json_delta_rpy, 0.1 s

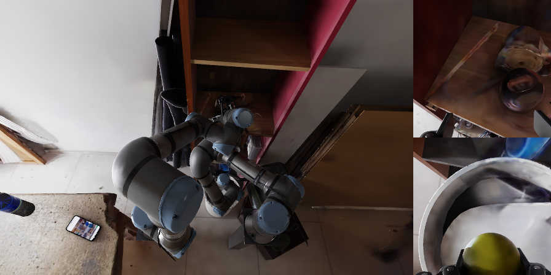R 336 -88 -366, 14 2 -99, 17 -99 0, 56. L 485 -47 321, 59 20 -78, 34 -94 1, 87. Camera -164 28 1165, 53 0 -85, 3 -100 2

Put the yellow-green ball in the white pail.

{"right": {"position": {"x": 0.1, "y": 0.0, "z": -0.3}, "grip": 0.18}, "left": {"position": {"x": 5.4, "y": -7.7, "z": -3.8}, "rotation": {"roll": 0.0, "pitch": 0.0, "yaw": 1.0}, "grip": 1.00}}
